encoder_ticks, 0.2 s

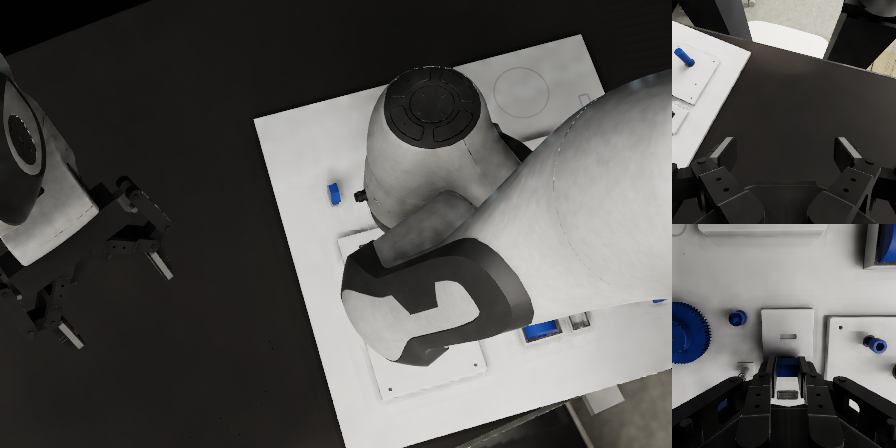R joints 16 12 -2 -152 2 165 66, 409 -153 41, 1 0 -100, -99 16 -1, 19. L joints -8 9 -3 -124 -12 106 115, 421 119 189, -46 -12 -88, -26 97 0, 85. Camera 168 33 1017, 28 -13 -95, -42 -91 0
2232,2190,2020,318,2067,3923,2801,19,1959,2147,2011,638,1912,3258,3353,85

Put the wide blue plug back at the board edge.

2234,2155,2016,312,2061,3892,2804,0,1959,2147,2011,638,1912,3258,3353,85
